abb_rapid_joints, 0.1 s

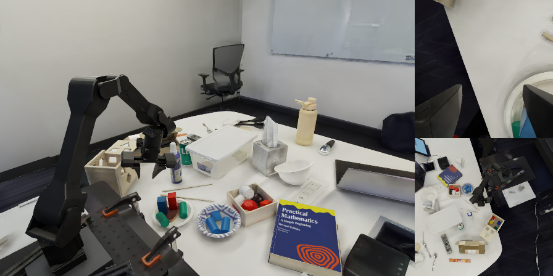R joints 24 127 79 -45 -18 -39, 321 201 143, -16 26 -95, 87 -42 -26, 45. Camera -28 -481 644, 63 64 -44, 70 -71 -3
MoveAbsJ [24.1,126.5,79.1,-45.4,-17.7,-39.2], vmax, fine, tool0;
g_MoveTo 45.2;

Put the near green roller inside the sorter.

MoveAbsJ [13.9,130.9,80.5,-51.5,-18.3,-58.5], vmax, fine, tool0;
g_MoveTo 44.7;
